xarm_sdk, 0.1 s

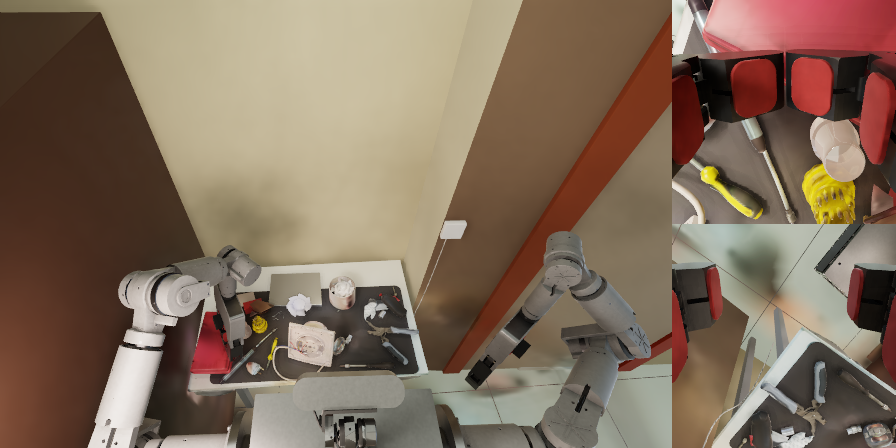R 252 -432 207, -6 5 -100, -61 79 8, 106. L 402 363 40, -14 16 -98, 91 40 -6, 1. Camera -114 32 1259, 66 -3 -75, -3 -100 1
right.set_servo_cartesian([251.9, -431.9, 206.6, 175.6, -1.1, -142.1])
right.set_gripper_position(850)
left.set_servo_cartesian([402.1, 363.0, 40.3, -176.2, -11.9, 113.1])
left.set_gripper_position(11)

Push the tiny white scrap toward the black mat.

right.set_servo_cartesian([251.9, -432.0, 206.6, 175.7, -1.1, -142.1])
left.set_servo_cartesian([402.1, 364.6, 52.0, -176.7, -12.0, 113.3])
left.set_gripper_position(0)
